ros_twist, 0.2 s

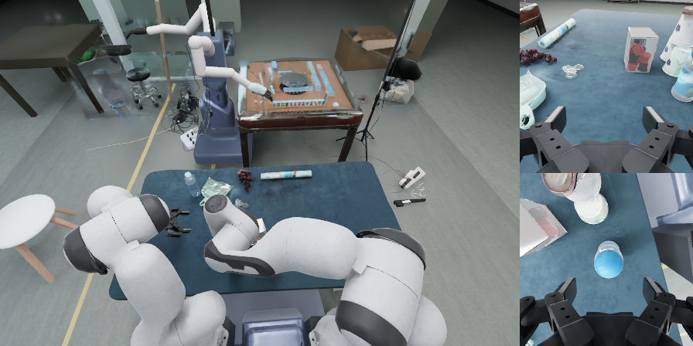R 277 159 218, -1 0 -100, -96 27 1, 75. L 428 376 132, 26 -84 -47, -96 -29 0, 85. Camera -67 17 1117, 63 2 -78, 1 -100 -2

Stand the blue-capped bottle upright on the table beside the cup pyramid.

finished: true
